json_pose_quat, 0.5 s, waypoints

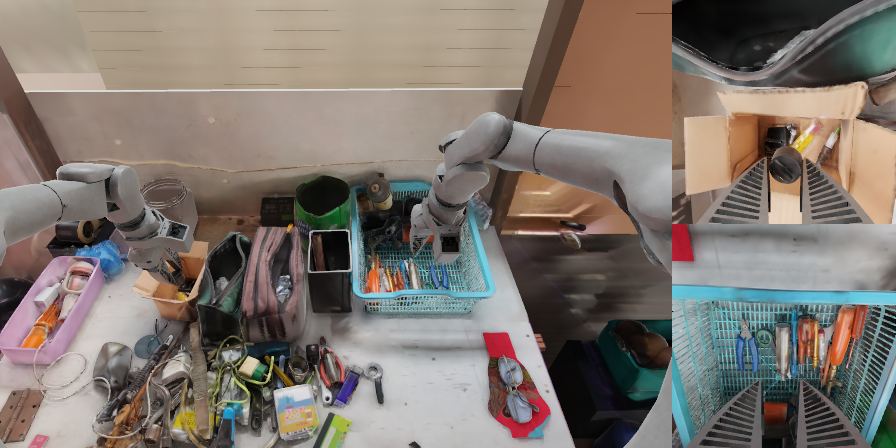R 662 -217 169, 34 0 -94, 0 100 0, 34. L 659 370 96, 22 -2 -98, -97 14 -22, 32. Camera -16 -8 883, 73 -1 -68, -1 -100 0
{"right": {"position": [0.662, -0.217, 0.169], "rotation": [0.172, 0.000, 0.985, 0.000], "gripper": 0.034}, "left": {"position": [0.659, 0.370, 0.096], "rotation": [0.075, -0.652, 0.750, -0.082], "gripper": 0.032}}

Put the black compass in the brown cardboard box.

{"right": {"position": [0.661, -0.217, 0.169], "rotation": [0.172, 0.001, 0.985, -0.003], "gripper": 0.036}, "left": {"position": [0.660, 0.369, 0.065], "rotation": [0.074, -0.652, 0.750, -0.083], "gripper": 0.018}}
